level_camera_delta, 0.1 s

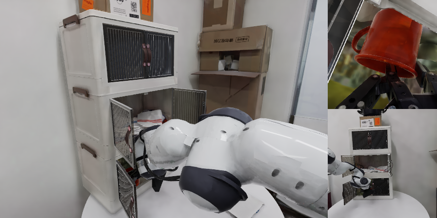R -190 566 790, -70 57 43, -33 29 -90, 32. Camera 650, 0 26 97, 100 1 0

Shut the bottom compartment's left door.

R505491495500500499500
